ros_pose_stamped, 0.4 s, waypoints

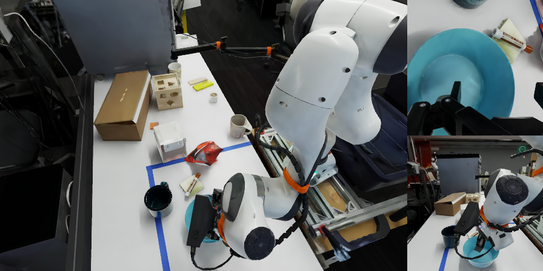R 428 84 116, 12 -58 -80, -42 -76 49, 89. Camera 529 366 871, -18 -62 -76, -96 28 0
pose: {position: {x: 0.4283, y: 0.0837, z: 0.1157}, orientation: {x: 0.931, y: -0.189, z: 0.125, w: 0.287}}
gripper: {position: 0.0885}

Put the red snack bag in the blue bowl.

pose: {position: {x: 0.3887, y: -0.0907, z: 0.1186}, orientation: {x: 0.895, y: -0.145, z: -0.051, w: 0.419}}
gripper: {position: 0.0888}
